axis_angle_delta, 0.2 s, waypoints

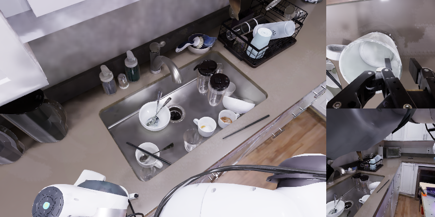R 488 544 59, 7 -13 -99, 11 99 -12, 32. Camera 288 442 841, 44 -30 -85, -56 -83 0

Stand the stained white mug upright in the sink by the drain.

position: -0.1 -0.1 2.6; rotation: 0.79 0.18 -0.59 0.1; gripper: 3.2
